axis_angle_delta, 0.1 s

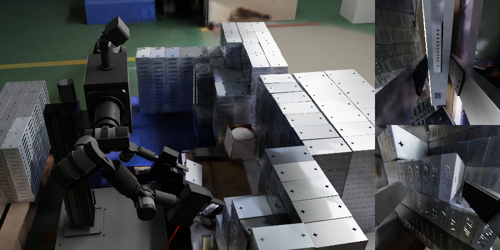R 364 -546 327, 84 12 -53, 53 7 85, 85. L 325 -1 58, 86 -16 -48, -48 9 -87, 28. Camera 132 -1553 1416, 11 82 -56, 99 -13 0

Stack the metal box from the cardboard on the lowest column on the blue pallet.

right position: -0.2 0.0 -0.2; rotation: -0.54 0.79 -0.31 0.2; gripper: 8.6
left position: 0.0 0.0 0.0; rotation: -0.83 0.20 -0.52 0.1; gripper: 0.0
